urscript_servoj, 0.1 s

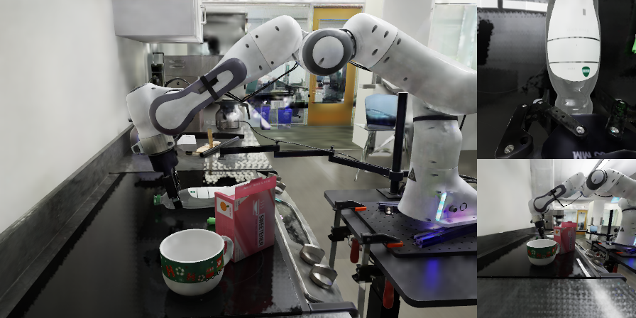R joints -8 59 -1 -63 -3 108 -13, 687 -112 16, -27 -2 -96, -9 100 1, 88. Camera 581 823 424, -7 -96 -29, -100 7 0
servoj([-0.1364, 1.0302, -0.0088, -1.1026, -0.0493, 1.8773, -0.2249])
rq_move(0)

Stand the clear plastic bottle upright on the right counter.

servoj([-0.1396, 1.0060, -0.0101, -1.1564, -0.0502, 1.9280, -0.2271])
